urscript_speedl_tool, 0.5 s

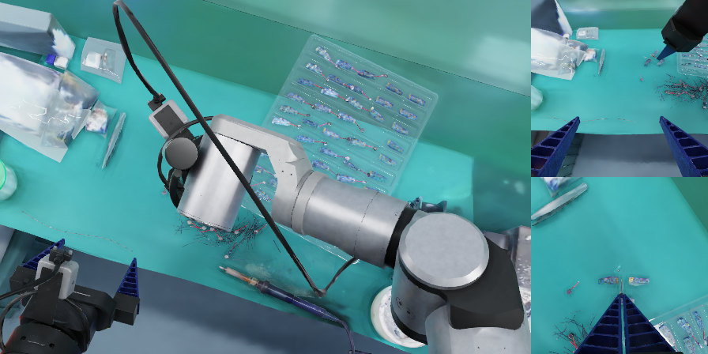R -97 993 219, -23 93 28, 77 0 64, 5. L -236 928 75, 19 59 79, 97 2 -26, 103. Camera 1016, 0 98 20, 100 0 0

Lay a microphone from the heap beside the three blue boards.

speedl(in_tool([0.000, 0.007, 0.019, -0.02, 0.00, 0.03]), a=5) # right
rq_move(212) # right
speedl(in_tool([0.000, 0.000, 0.000, 0.00, 0.00, 0.00]), a=5) # left
rq_move(0) # left
